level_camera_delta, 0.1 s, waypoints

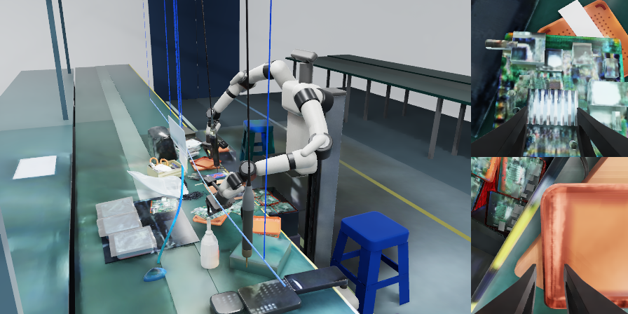R -139 814 2236, -1 100 1, -59 1 -81, 25. L -86 766 1469, -36 83 44, 76 -2 65, 42. Camera 848, 0 34 94, 100 0 0

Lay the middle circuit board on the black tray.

R500498502500500500501 L447499521501471501458
